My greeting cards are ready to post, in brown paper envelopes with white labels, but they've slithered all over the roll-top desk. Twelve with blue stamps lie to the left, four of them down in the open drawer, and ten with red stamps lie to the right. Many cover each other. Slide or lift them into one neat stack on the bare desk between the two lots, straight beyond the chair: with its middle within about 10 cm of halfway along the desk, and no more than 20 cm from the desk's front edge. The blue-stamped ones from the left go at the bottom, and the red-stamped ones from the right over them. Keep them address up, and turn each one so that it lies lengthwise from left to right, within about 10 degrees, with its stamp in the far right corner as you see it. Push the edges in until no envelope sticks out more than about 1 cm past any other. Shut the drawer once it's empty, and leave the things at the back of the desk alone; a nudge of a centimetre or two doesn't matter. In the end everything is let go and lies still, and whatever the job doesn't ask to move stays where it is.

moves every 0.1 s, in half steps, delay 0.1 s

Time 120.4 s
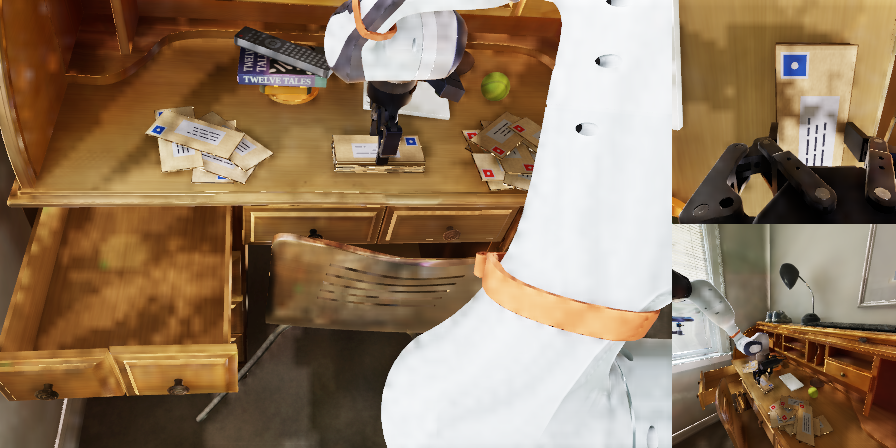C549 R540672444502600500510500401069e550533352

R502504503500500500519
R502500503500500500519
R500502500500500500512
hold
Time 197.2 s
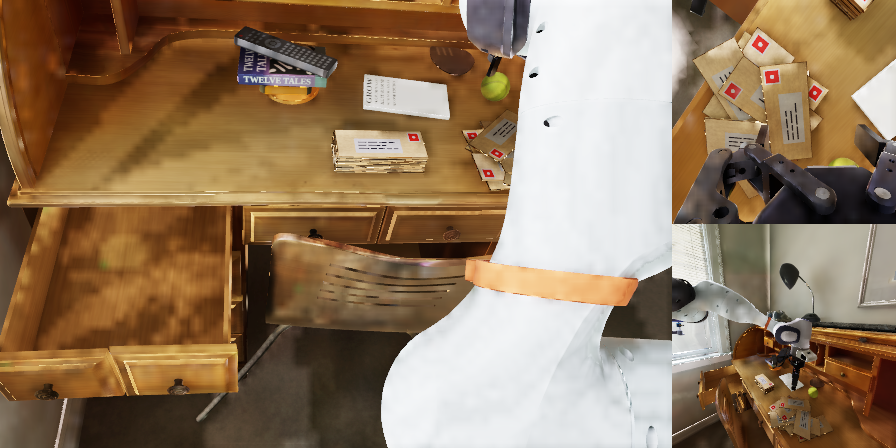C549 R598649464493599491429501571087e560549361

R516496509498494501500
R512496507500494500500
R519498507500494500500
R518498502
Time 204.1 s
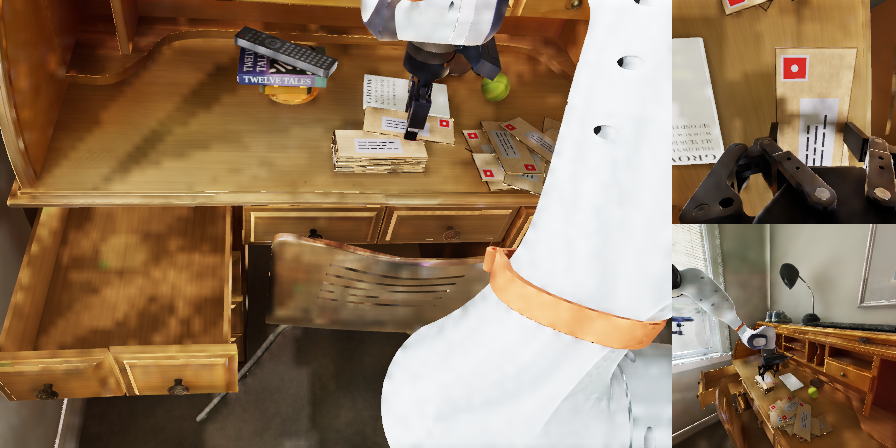C549 R551660447501600499493499400069e554529348

R471508489501480502490
R479510490500488500490
R480510492502490499490
R478512493502492499490
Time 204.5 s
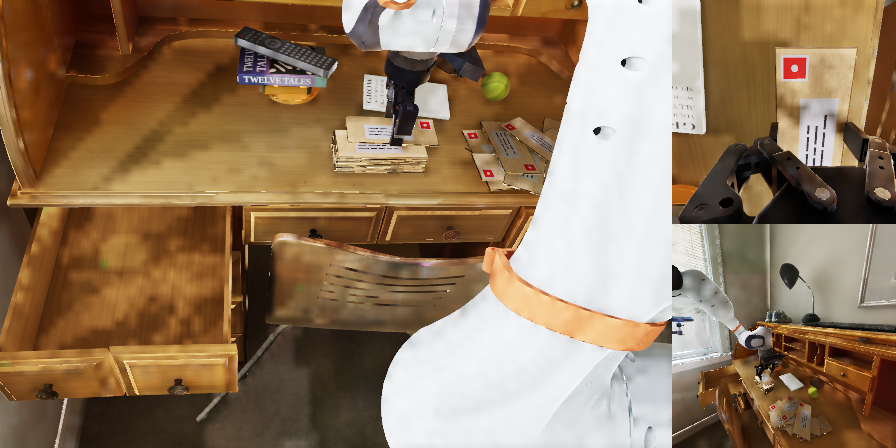C549 R543662445501600500508500400069e552529348

R487512495
R496512498
R497514499
R497516499
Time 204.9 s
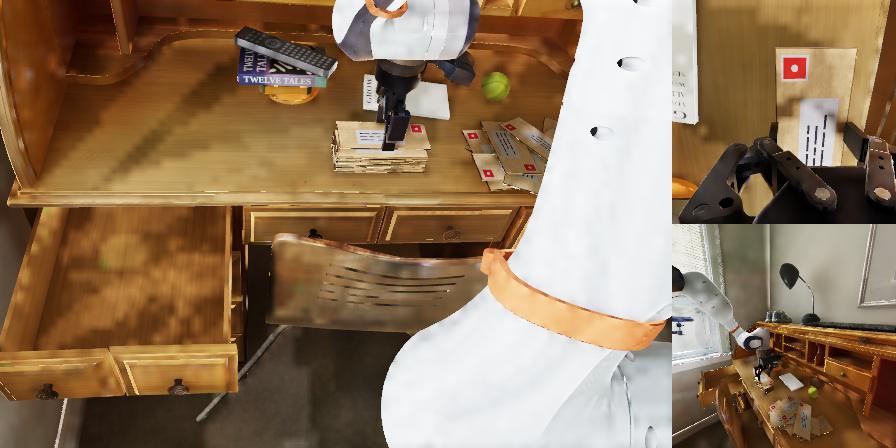C549 R541664444501600500509500400069e551529349

R497514499
R498510501
R500510500
R501508502500498500519
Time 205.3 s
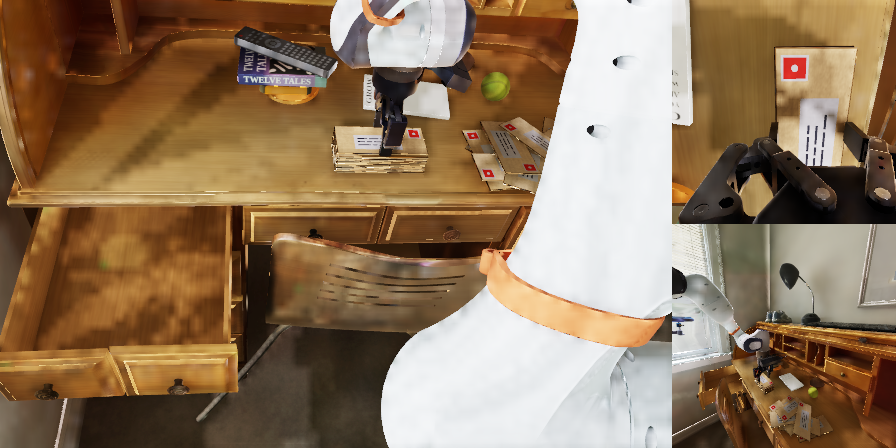C549 R540667444501600500509500400069e551530350

R501504502500498500519
R501500502500500500519
R501500502500500500512
hold
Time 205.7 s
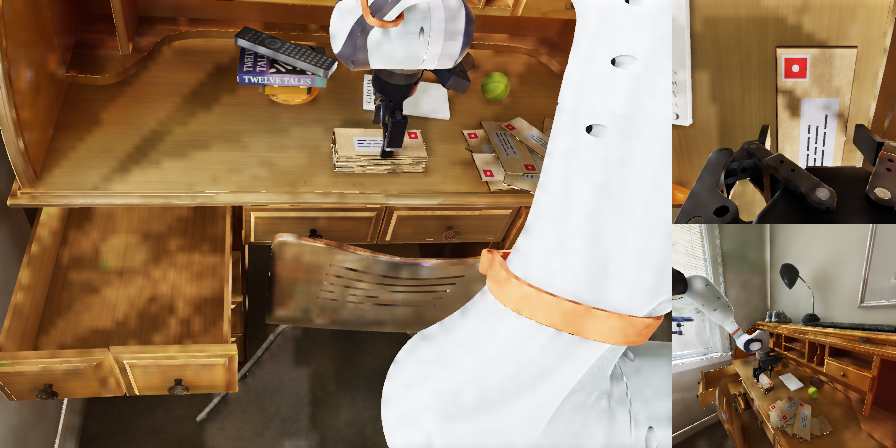C549 R540668444501600500510500400087e551531350

hold
hold
R503480501
R504460499
R521446503498508501500
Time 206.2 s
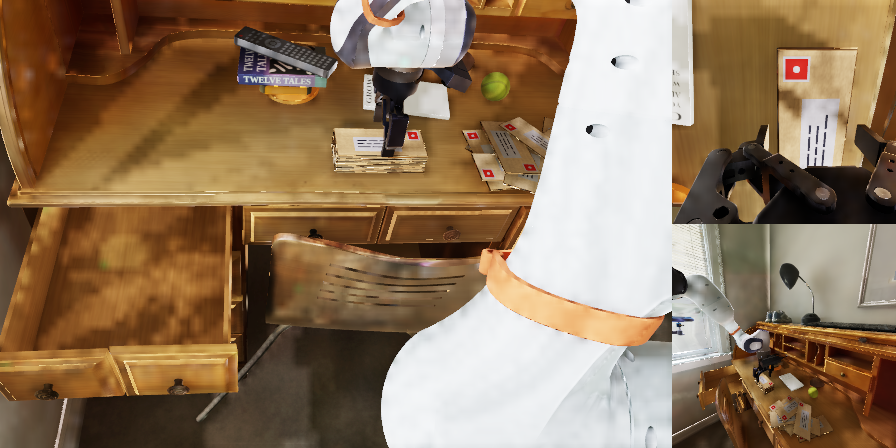C549 R541666445501600500510500401088e552530349

R535446505498516501500
R553464510498522501500
R557474512498522501500
R558484514497522502500
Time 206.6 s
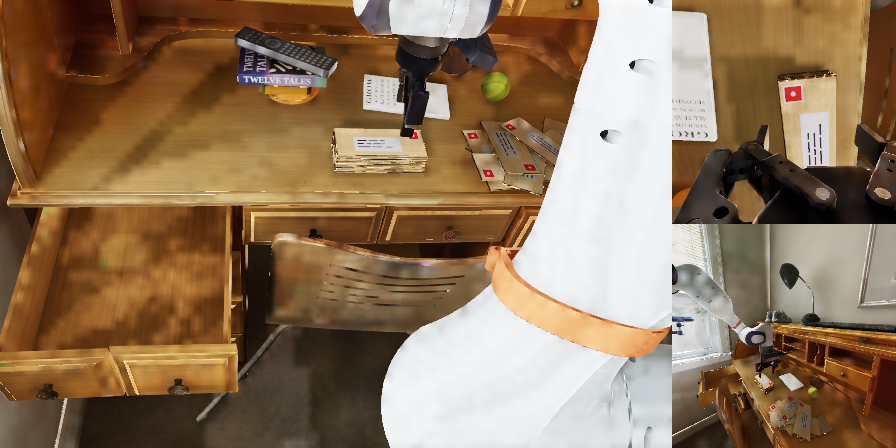C549 R551656447500600499496499400088e554527346

R562488516497522502500
R561494519498522501500
R560496517498522501500
R559496516498522501500
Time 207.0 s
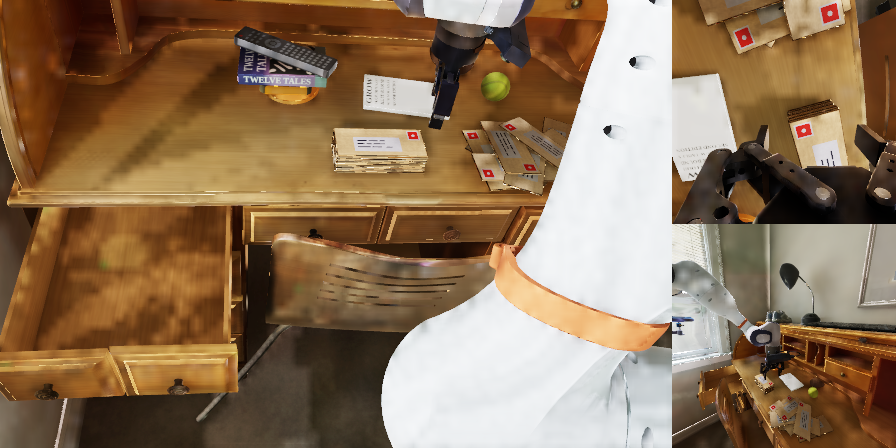C549 R563654450499600498481498402088e558528347

R562494516497522502500
R563496518498522501500
R561496519498524501500
R561496519498524501500
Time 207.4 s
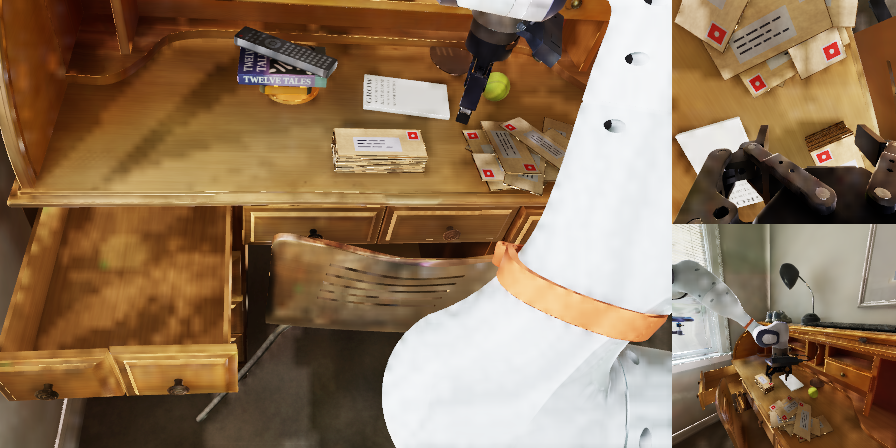C549 R577653453498600497465496407088e562532350

R560496517497522502500
R561496519497522502500
R561496519498522501500
R561494519497522499500
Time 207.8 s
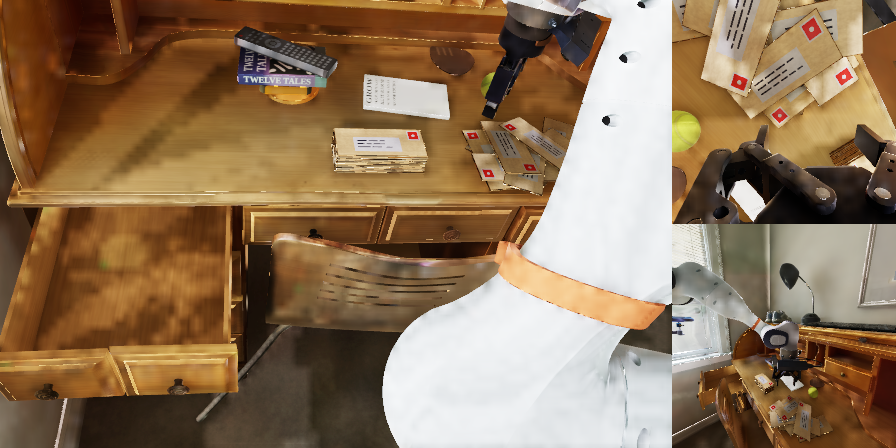C549 R591652456497600495449494414088e566537353

R561494519497522499500
R562496521497522502500
R561496519498522501500
R537498511498514501500
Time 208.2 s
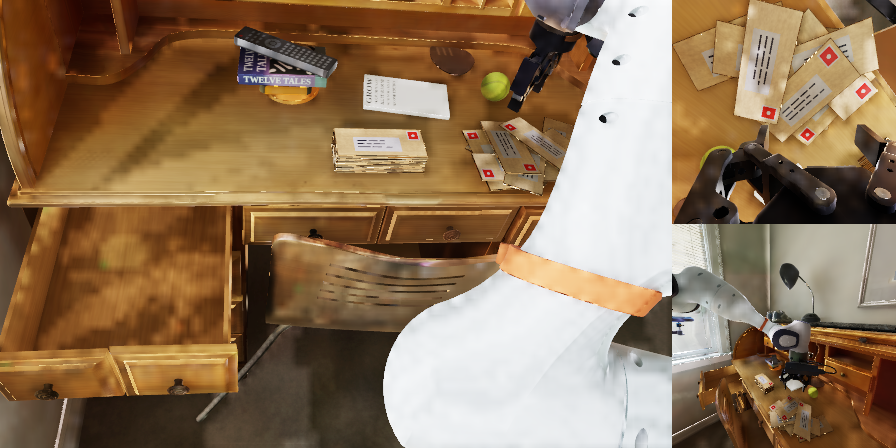C549 R607651460496600494434493425088e571544356

R525496512498510501500
R527496511498512501500
R539496512498514501500
R526498507498510501500
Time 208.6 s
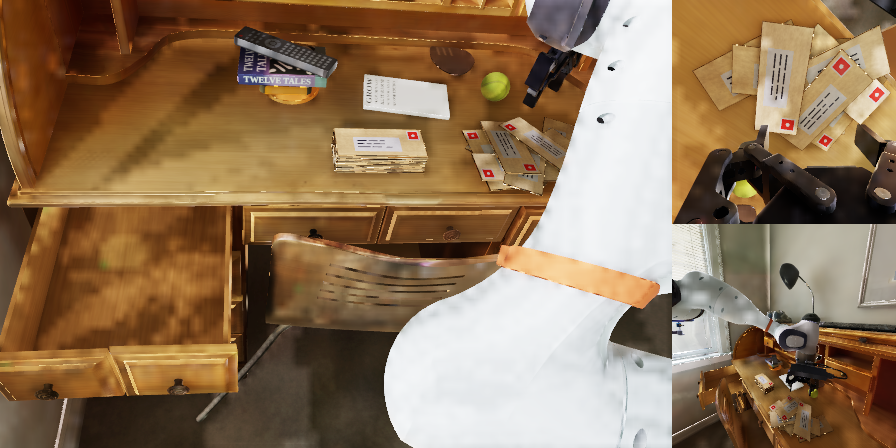C549 R612651462495600493429492430088e573549358

R514498510500506500500
R513498508499506498500
R518498505500506500500
R515498504500506500500
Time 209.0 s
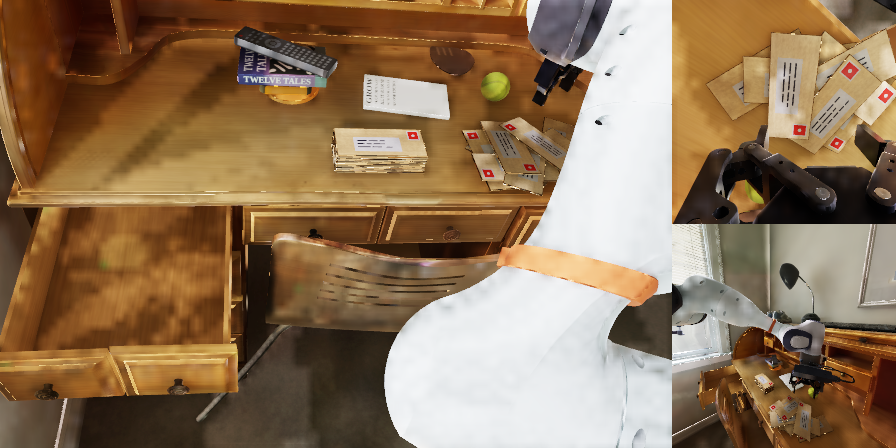C549 R616650463495600493425492434088e575553359

R512498504500506500500
R511500505
R513500505498504501500
R511498505
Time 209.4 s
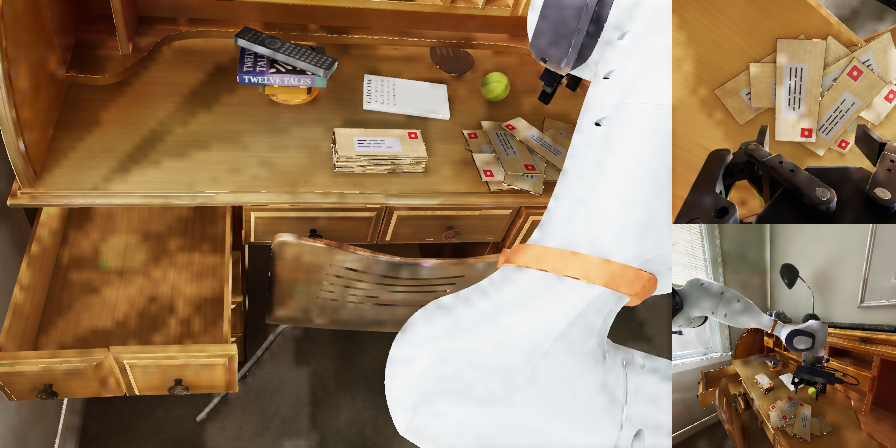C549 R619650464495600493423492436088e577556360

R504498502
R497498502
hold
hold
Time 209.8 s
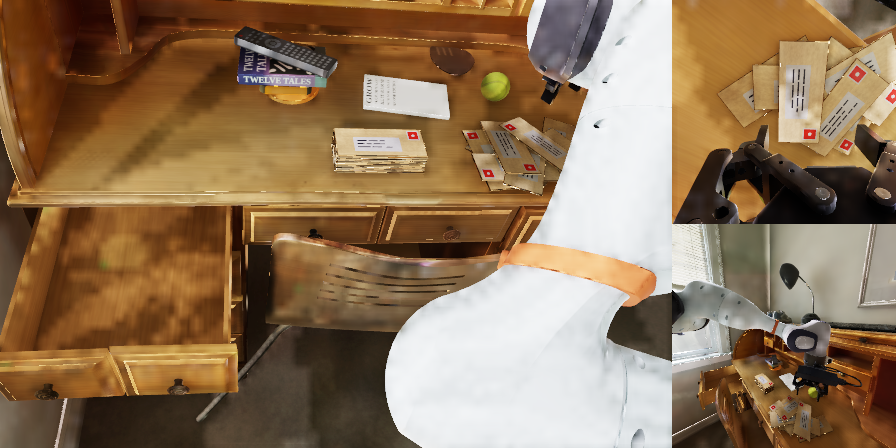C549 R620650464495600492423491437088e577558361

hold
R501520494500502500500
R503542491498502501500
R505562489497502502500
R504564492
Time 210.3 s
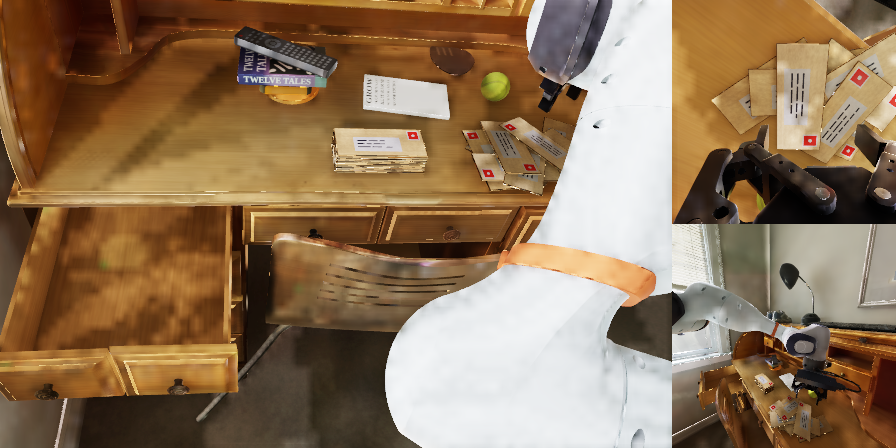C549 R620656462494599491422490438088e578559361

R502556496499500503500
R499550496499500503500
R499544496
R499540498
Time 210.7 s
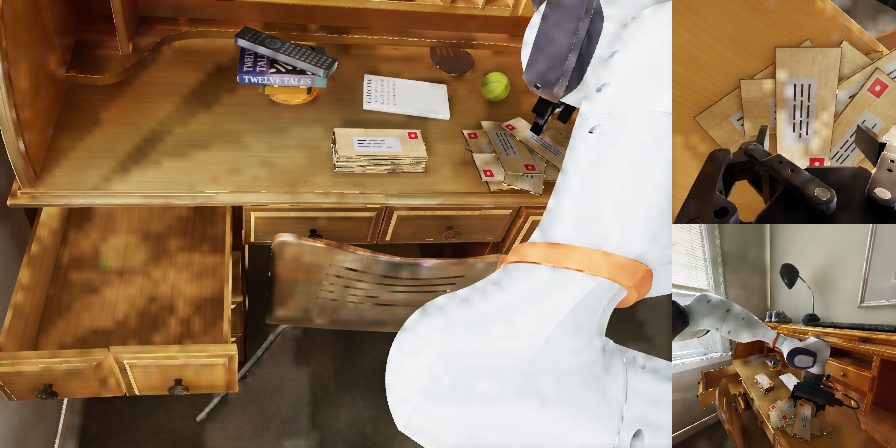C549 R621669460493599489422487439088e579565362

R497532499
R497526499
R498518501
R498512501
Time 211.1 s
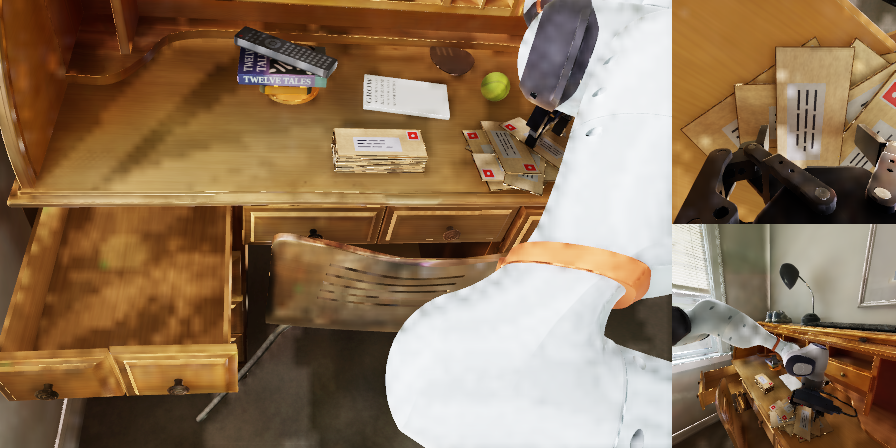C549 R621674460493599489422488439088e579568363

R498504501501500502495
R498500501501500502495
R500502500500500500460
R500502500500500500460
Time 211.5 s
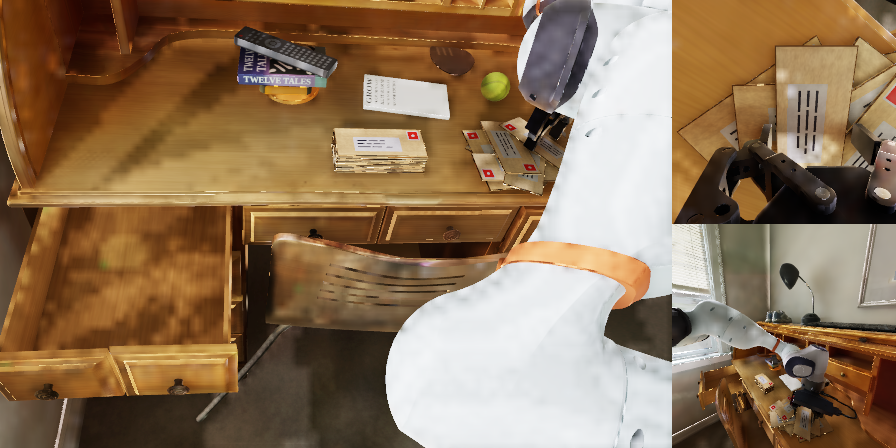C549 R620675460492599490422487439081e579568363

R498502501500500500461
R500500500500500500470
R501486502500500500471
R502474503500500500471
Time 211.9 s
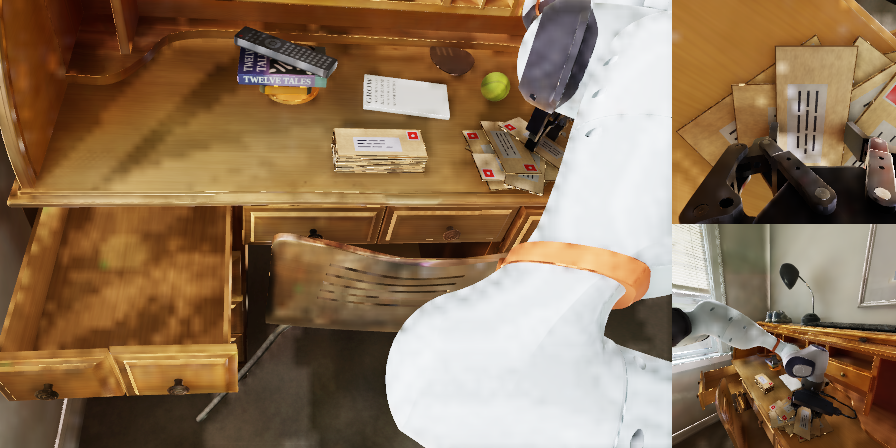C549 R620675460492599490422487439069e579567362

R496448501504500495490
R488434496509500492490
R473438489514500488490
R467450484513500487490
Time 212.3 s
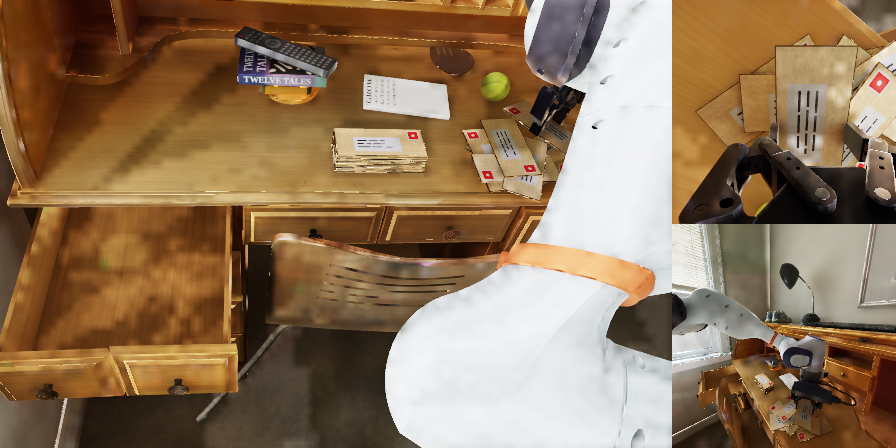C549 R619664461496600495422493438069e577558361

R482480488506500491490
R496496493
R509504499
R506502498
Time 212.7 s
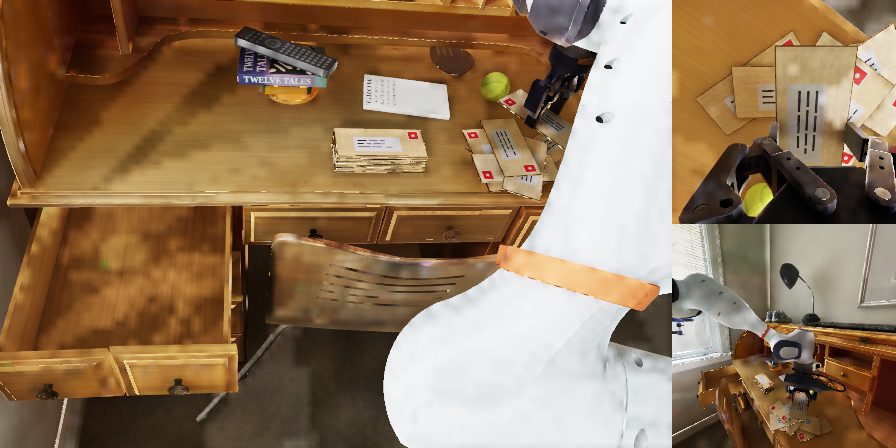C549 R615659459501600499421500438069e572547357

hold
hold
hold
R500498500500548500490
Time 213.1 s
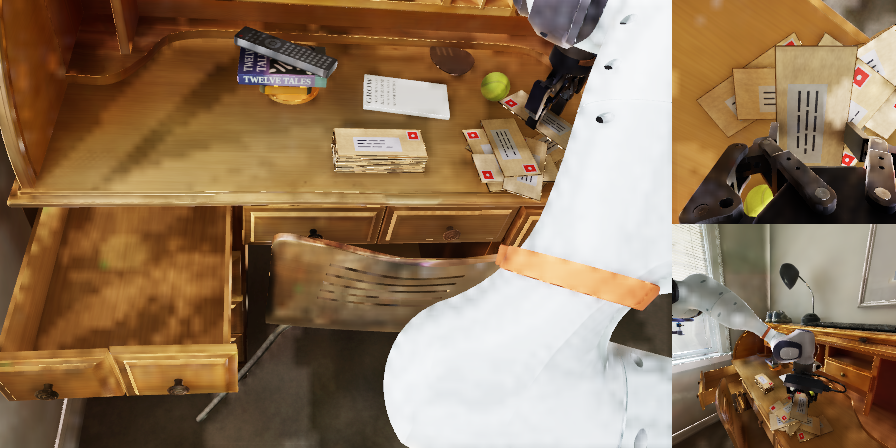C549 R616660459501600499422500438069e572547358

R500498500500594500490
R476500497499574498490
R452504494502542499490
R443502488502536499490
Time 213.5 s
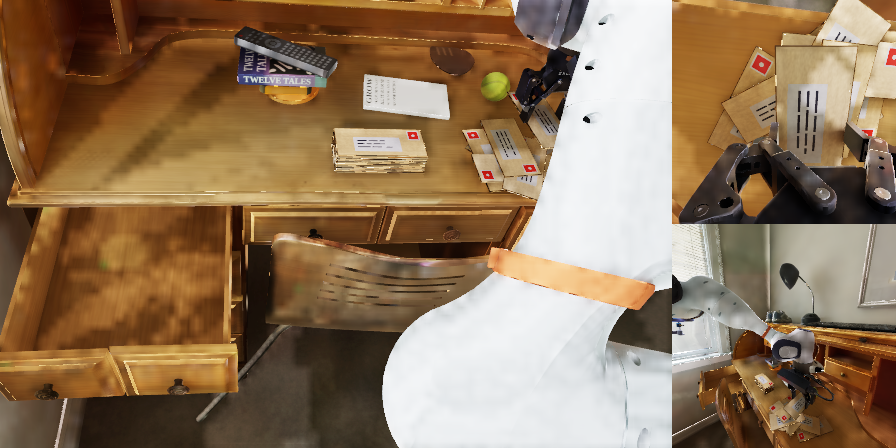C549 R613659459500600499402499482069e569546358

R447498483502536499490
R445498486500536500490
R443502488500536500490
R445500486499538498490
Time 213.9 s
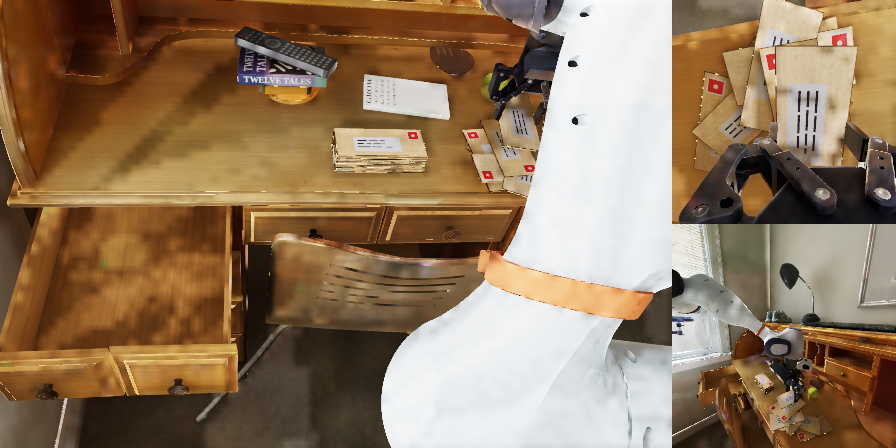C549 R601659456499600499400499510069e561541356

R447498485501538497490
R445498486502536499490
R447502485502536499490
R448500487500536500490
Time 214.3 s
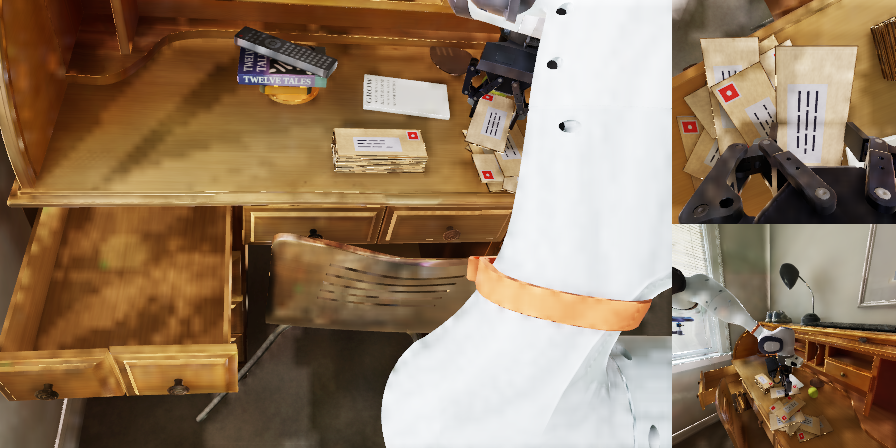C549 R587659453499600499409500540069e553536354

R445500486500536500490
R445498486502536499490
R447500485501536497490
R445500486499538498490
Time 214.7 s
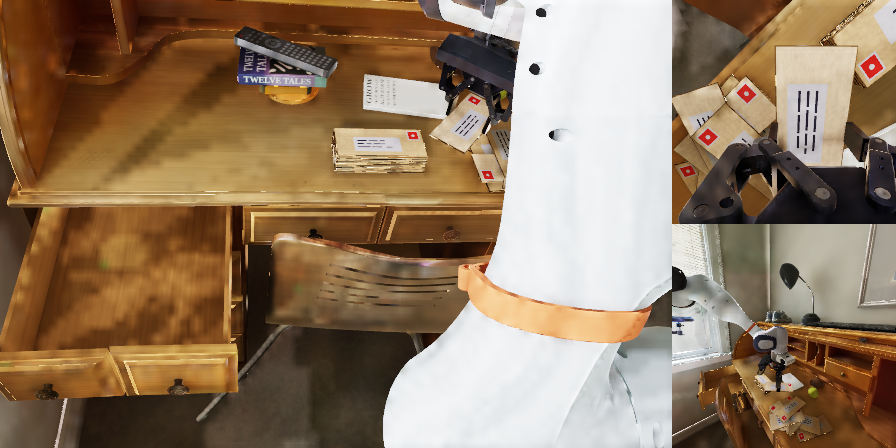C549 R577659451499600499421500561069e548534352

R444500489500538500490
R448500487502536499490
R447500485502536499490
R445502486500536500490
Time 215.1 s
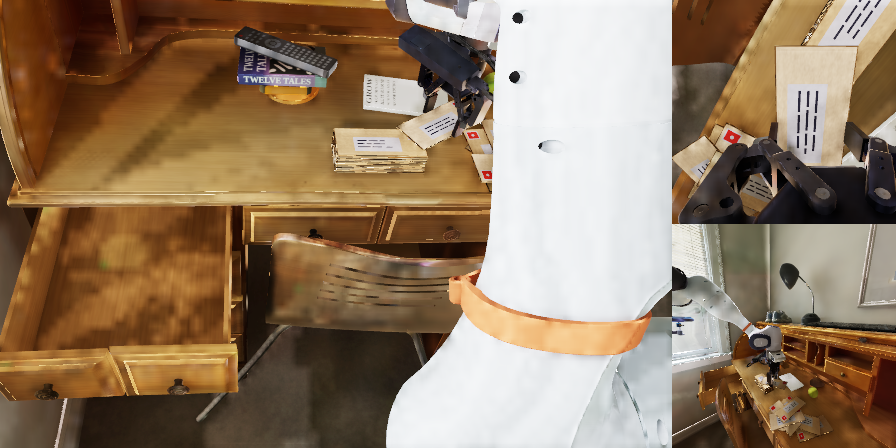C549 R565659449499600499441500581069e541532350

R446502488500536500490
R451504488502536499490
R447504485502536499490
R445508486502536499490
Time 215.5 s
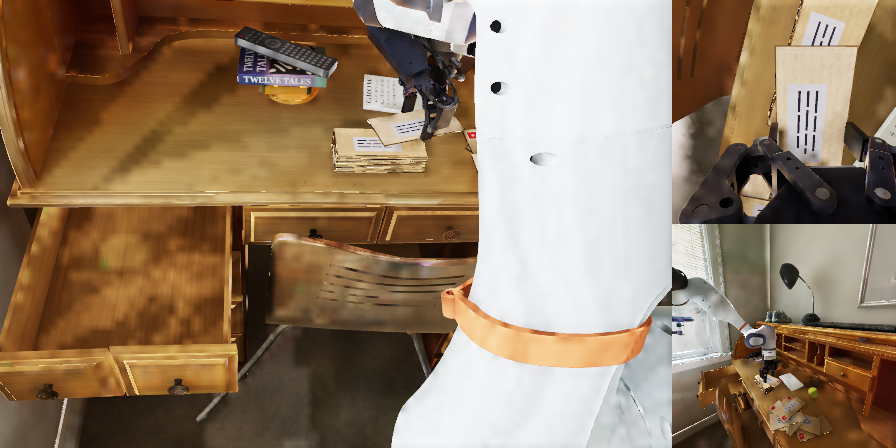C549 R552660446499600500469500595069e534531348

R453510488499534498490
R471508493499522498490
R481512496500512500490
R483512497500510500490
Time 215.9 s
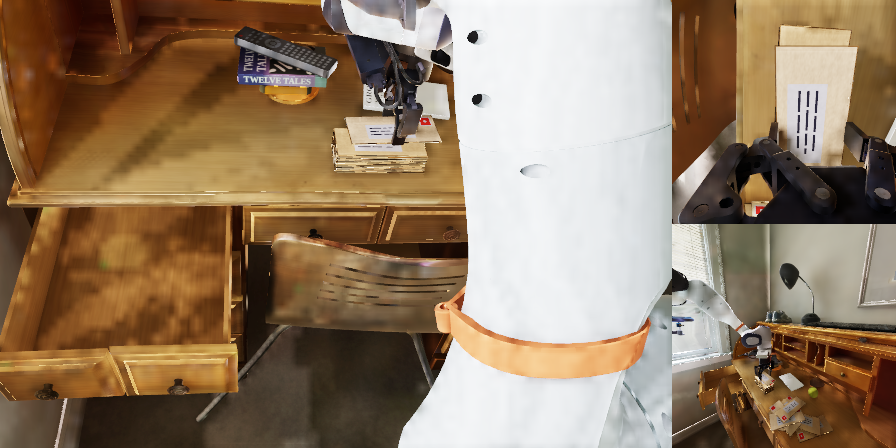C549 R544661444500600499485501599069e530531346

R481514496502508499490
R484512498502506499490
R494512499
R500514500
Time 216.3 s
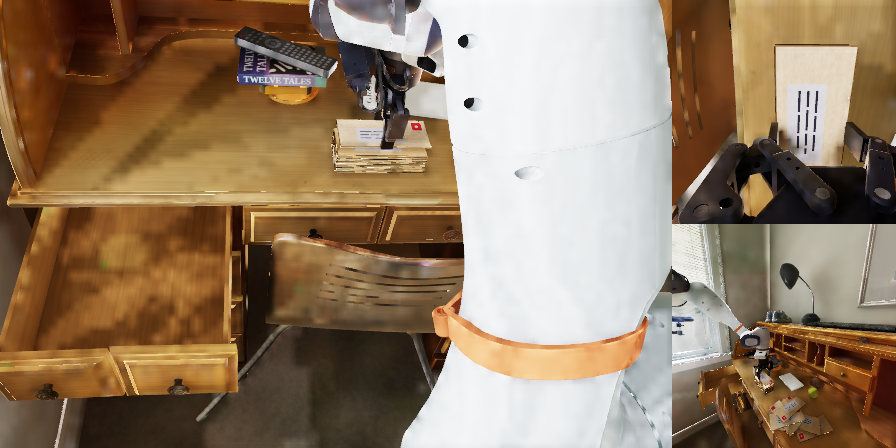C549 R541663443500600499490501599069e528531346

R498516501
R496516501
R498514501
R499512503
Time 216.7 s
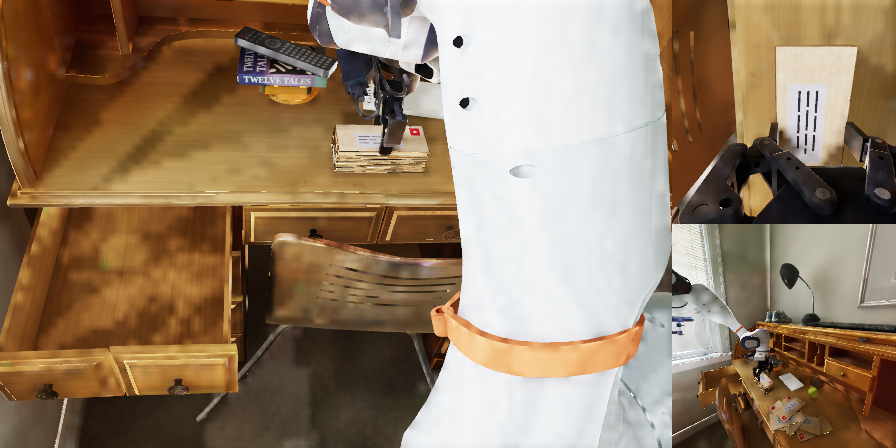C549 R540666443500600499490501600069e527533347

R499508503500500500518
R501504504500500500518
R499502503500500500518
R500502500500500500511
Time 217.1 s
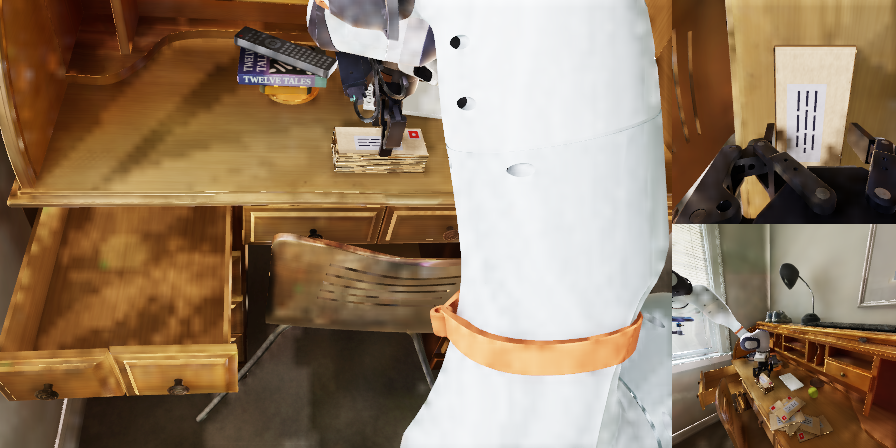C549 R540667443500600499490501600086e527533348

hold
hold
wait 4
R503480501
R506460501
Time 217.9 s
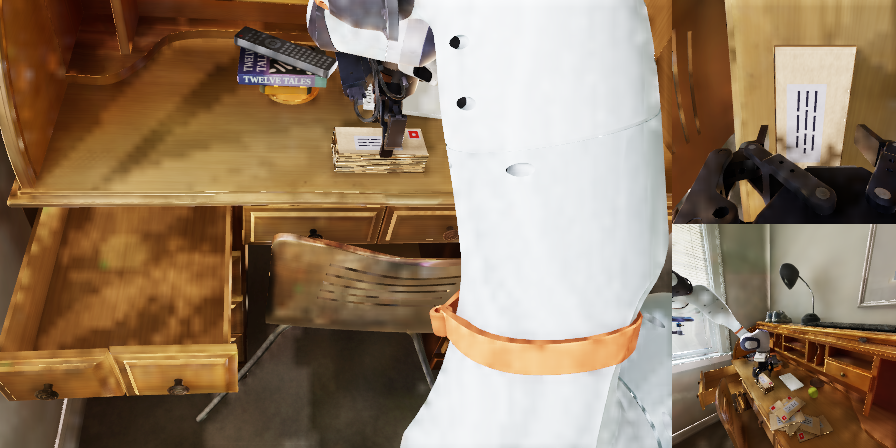C549 R540667443500600500490500600087e528533347

R519444504500486500500
R533446502497472499500
R548464506496464501500
R553472510496462501500
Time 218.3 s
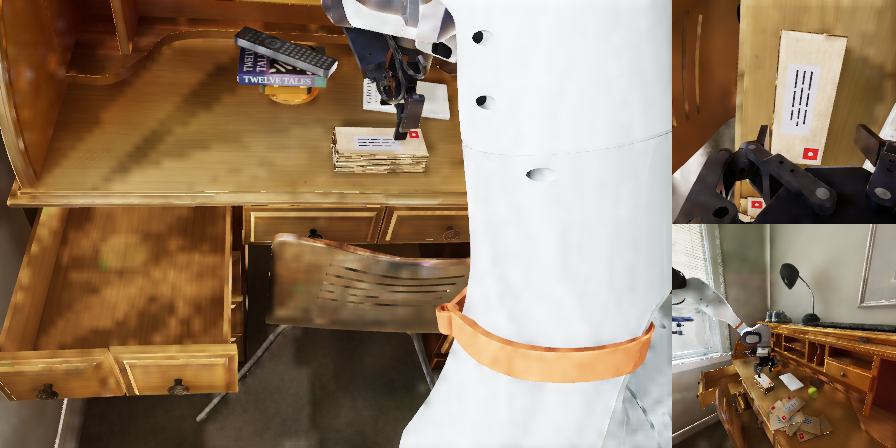C549 R547656445500600499473501596087e532529345

R553480515498462501500
R552484513498462501500
R552488513497462502500
R556490515496462501500
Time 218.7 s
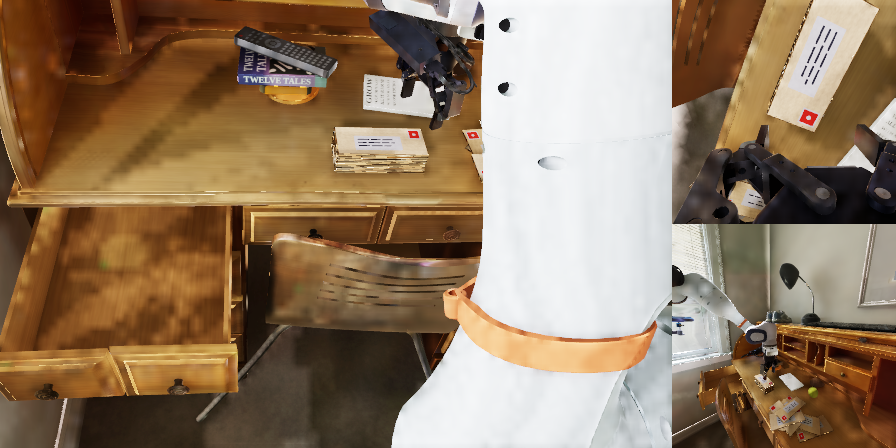C549 R557653447499600498450501586087e537529347

R557494517496460501500
R556496515497462502500
R554494516497462502500
R558494514498462501500
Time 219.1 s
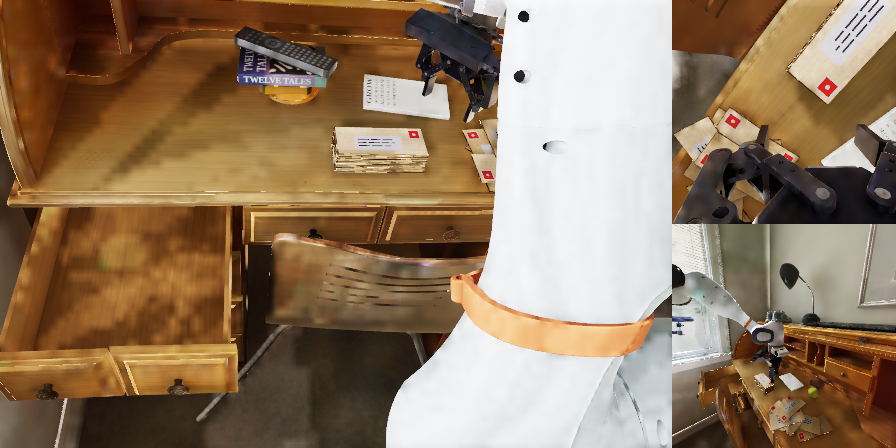C549 R569652451499600496427502568087e544531350

R553496515498462501500
R553496515497460502500
R557492517497462502500
R557492517497462502500
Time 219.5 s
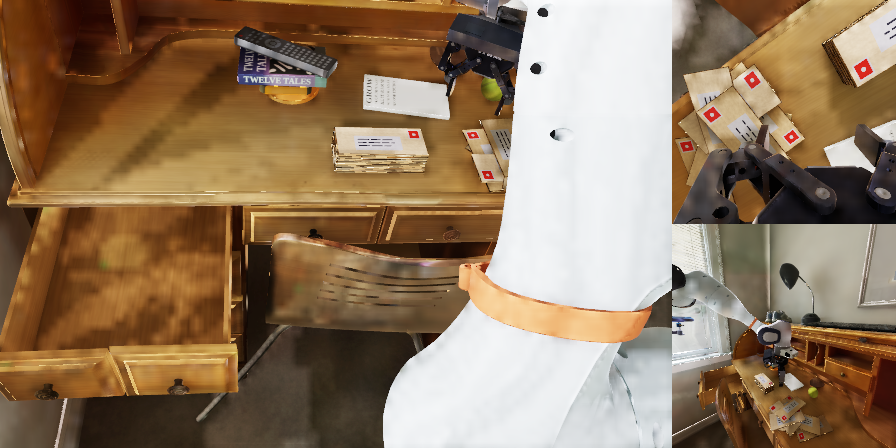C549 R581651454499600494410502544087e550535353

R556494515497462502500
R554496516497462502500
R534496511498478501500
R529496507498482501500
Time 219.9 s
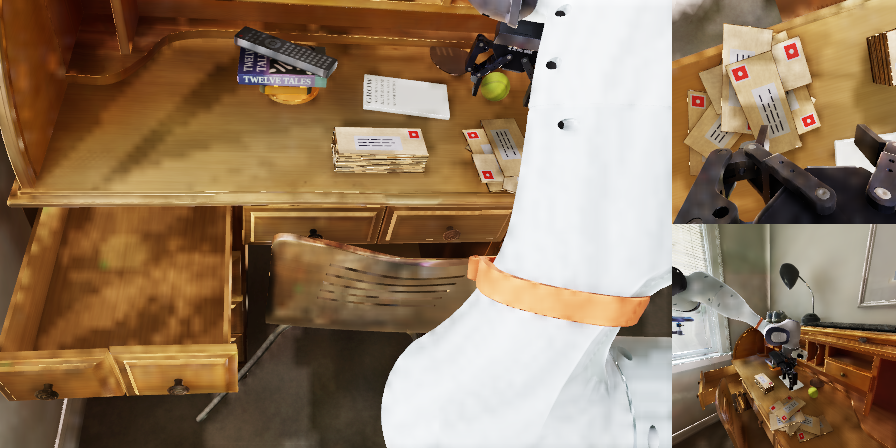C549 R592650457499600493402500519087e557539356

R526496507498476501500
R536496510497478502500
R525498505498488501500
R515496504498490501500
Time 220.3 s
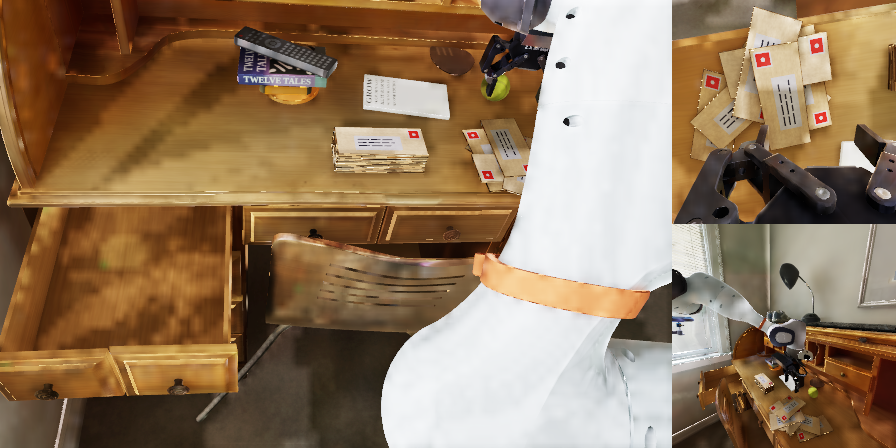C549 R598650459499600492400499505087e561542357

R512496504498486501500
R519496504498488501500
R519498504499490498500
R512498504499490498500
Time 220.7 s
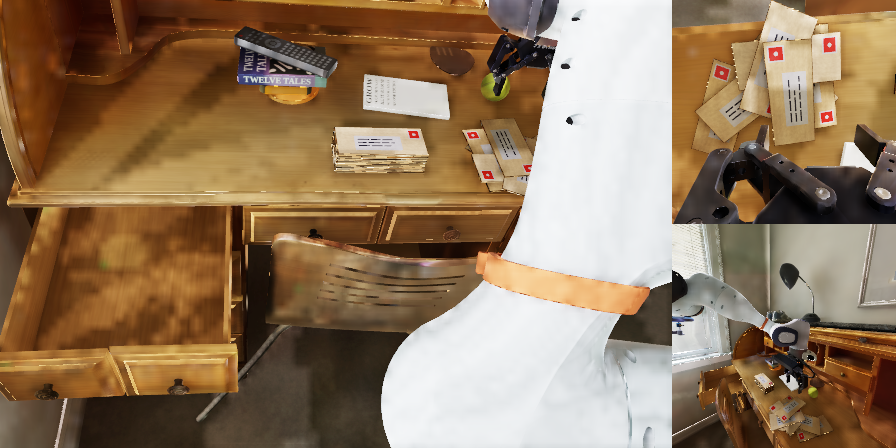C549 R602650460499600492400498496087e563544358

R512496504498490501500
R517498503498490501500
R513498501
hold
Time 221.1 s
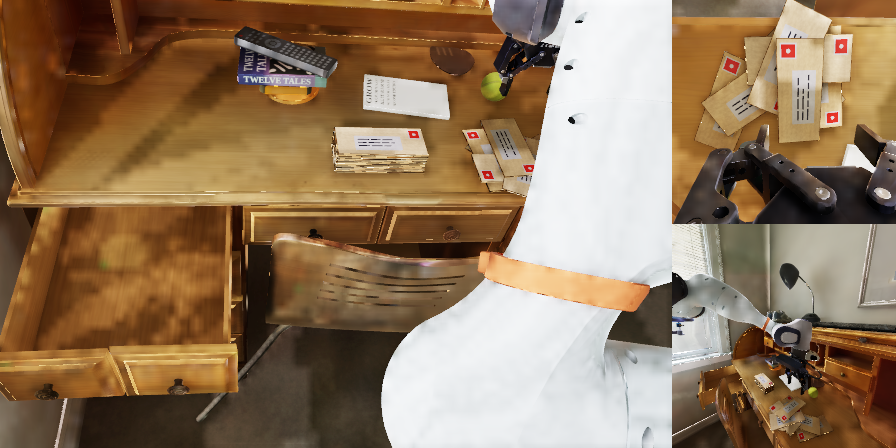C549 R604650461498600491401498490087e564546359

hold
hold
R503498498
R502498499
